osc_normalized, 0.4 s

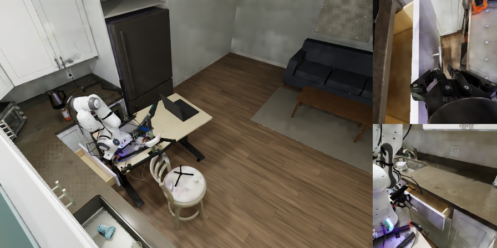R 195 63 -113, 38 -44 -81, -92 -11 -37, 26. Camera 423 1527 1480, -49 -55 -67, -74 67 0

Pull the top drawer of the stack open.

[-0.018, 0.333, 0.377, -0.131, 0.143, -0.031, -0.50]
